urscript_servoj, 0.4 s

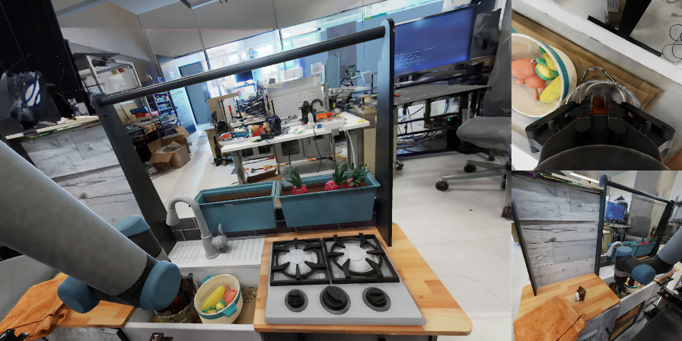R joints -187 -26 97 -162 -98 143, 618 25 37, -1 -14 -99, -49 86 -12, 26. Camera 282 -364 564, 90 24 -37, 17 -96 -21
servoj([-3.2636, -0.4484, 1.6979, -2.8277, -1.7073, 2.5025])
rq_move(177)

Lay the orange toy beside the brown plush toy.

servoj([-3.2642, -0.4458, 1.6927, -2.8282, -1.7053, 2.5024])
rq_move(178)
